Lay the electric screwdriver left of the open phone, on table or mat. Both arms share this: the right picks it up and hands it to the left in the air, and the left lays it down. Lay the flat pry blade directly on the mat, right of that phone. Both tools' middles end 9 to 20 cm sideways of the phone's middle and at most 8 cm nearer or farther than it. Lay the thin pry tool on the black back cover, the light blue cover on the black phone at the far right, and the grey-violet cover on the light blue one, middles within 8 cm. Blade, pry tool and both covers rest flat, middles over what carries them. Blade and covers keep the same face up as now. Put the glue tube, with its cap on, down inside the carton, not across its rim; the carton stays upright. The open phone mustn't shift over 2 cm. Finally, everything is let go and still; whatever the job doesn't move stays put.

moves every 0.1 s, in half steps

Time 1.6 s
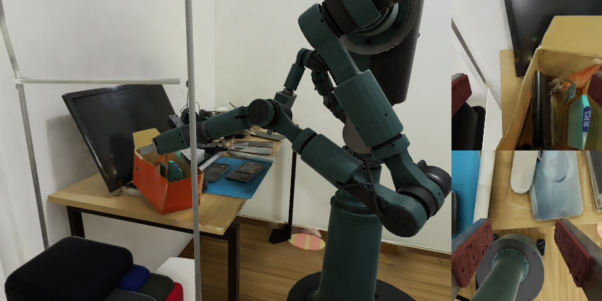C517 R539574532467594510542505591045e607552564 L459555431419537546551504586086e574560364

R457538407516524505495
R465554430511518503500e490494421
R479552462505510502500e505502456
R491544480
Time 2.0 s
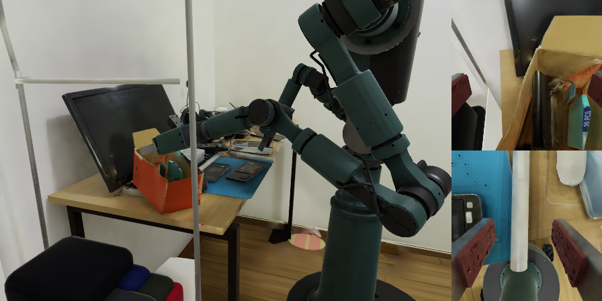C517 R532584519466592520551500586041e604550551 L459555431419537546551504586086e574560364

R499524494
R503506496
hold
R503500496
R503500496
R503502496
R494514497499502498500
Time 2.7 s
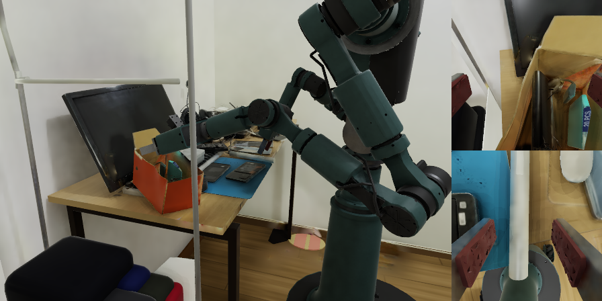C517 R532586519466592521552500585041e604551551 L459555431419537546551504586086e574560364

R485526494499506498500
R486530499
R489532504
R495518503
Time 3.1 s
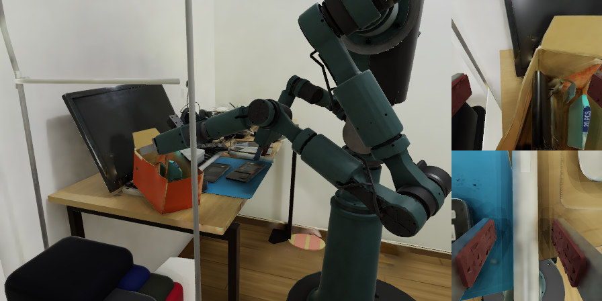C517 R529592519467592521554500584041e604551550 L459555431419537546551504586086e574560364

hold
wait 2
R501502497
R501504497
R500506500
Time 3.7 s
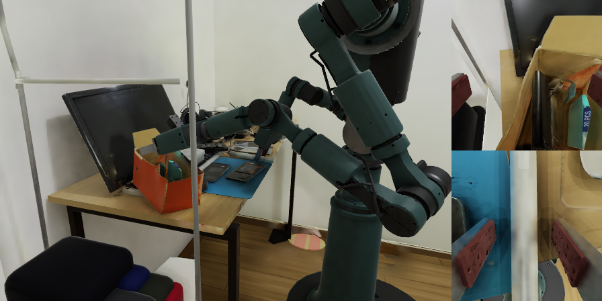C517 R529593519467592521554500584041e604551550 L459555431419537546551504586086e574560364

R500506500
hold
R500504500
R500506500
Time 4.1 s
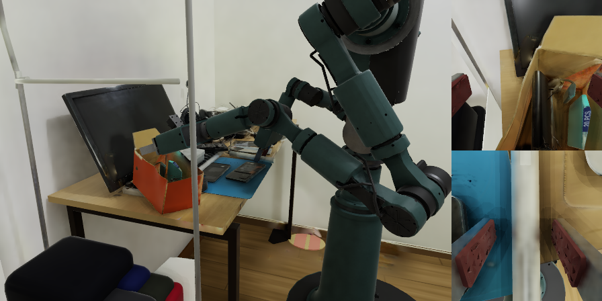C517 R529594519467592521554500584041e605551550 L459555431419537546551504586086e574560364

R500506500
R500506500
R500500500
R500500500
R500500500
R503498501
R503498501
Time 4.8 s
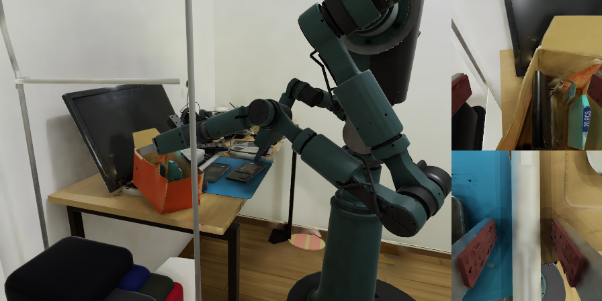C517 R529594519467592521554500584040e605551551 L459555431419537546551504586086e574560364

hold
hold
hold
R500498500500500500469
R502498499500500500469
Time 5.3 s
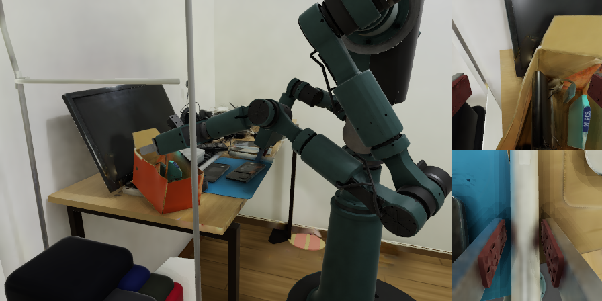C517 R529594519467592521554500584022e605551551 L459555431419537546551504586086e574560364

R500498500500500500484
R500500500500500500491
R500500500500500500491
R500498500500500500491
R513492490 L510502517492504490500
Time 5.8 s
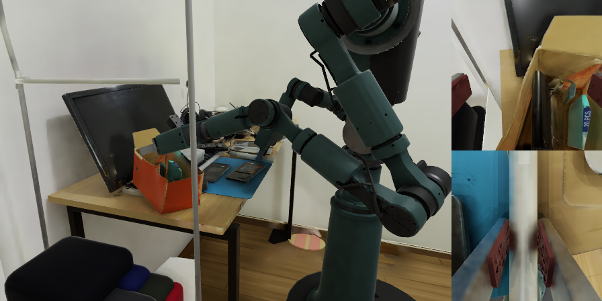C517 R530594519467592521554500584018e605551550 L459555432420539546551504586086e571561366

R525486484498500497490 L519502538485510481500
R532470475 L533502571474518466488
R535456472498498497490 L546504595463524454488
R504442475 L553500612457530448487e287486681
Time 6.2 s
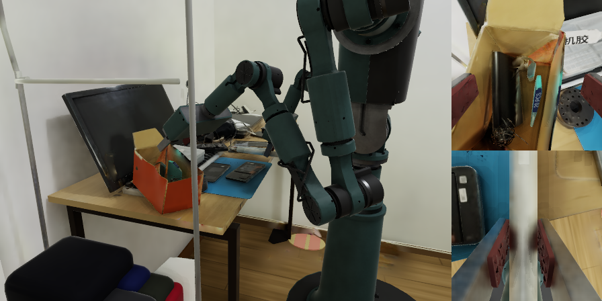C517 R536586514470593520553500584018e604550547 L468559447443570543564505577073e544564384

R477432479 L555496618454530446490e317446701
R451446474501498502490 L551494616461520451488
R432466469502494503490 L550500614468510456491
R427480468502494503490 L552506613477492467491
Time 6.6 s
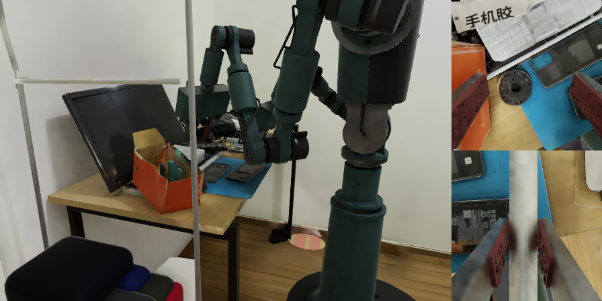C517 R524577508468593520551499586018e595542541 L480560472478595524573499569057e523552421

R427488468502494503490 L554510614483478478493
R442492475502494503490 L555516611482476480492
R461494483 L553518612482476480493
R482496492 L552518609485476481492
